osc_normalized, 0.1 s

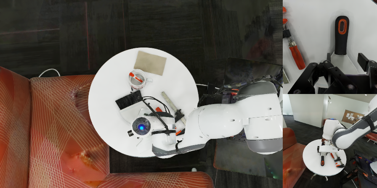R 590 144 81, 0 0 -100, 84 55 0, 62. Camera 578 179 1422, 3 -16 -99, -99 -15 -1

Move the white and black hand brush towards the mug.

[-0.001, 0.004, -0.062, 0.000, 0.000, 0.000, -0.41]
